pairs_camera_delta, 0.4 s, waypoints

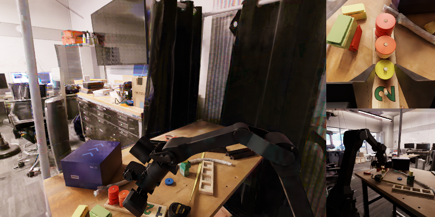R -95 308 542, -52 77 36, 28 -24 93, 33. Camera 480, -1 -97 -25

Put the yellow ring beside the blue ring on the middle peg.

position x=+0 y=+0 z=+0 rotation rx=+0.0 ry=-0.4 rz=-0.1 grip=+20
